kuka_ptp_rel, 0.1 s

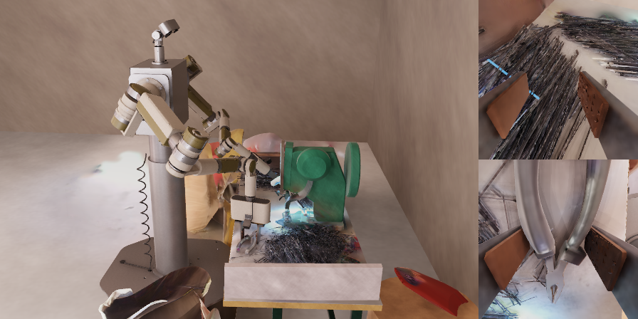R joints -31 45 -105 -118 -74 -13, 404 -316 20, 0 0 -100, -97 23 0, 55. L joints 52 66 -100 7 95 -109, 475 242 57, 68 31 -67, 42 -91 0, 51. Camera 522 -1837 901, -10 93 -34, 99 11 0

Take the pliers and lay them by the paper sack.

R: PTP_REL {A1 1.14, A2 -0.16, A3 -0.84, A4 0.91, A5 -0.80, A6 0.35}
R: GRIP(14.5)
L: PTP_REL {A1 0.16, A2 -3.82, A3 -3.06, A4 0.42, A5 -6.11, A6 4.68}
L: GRIP(49.1)
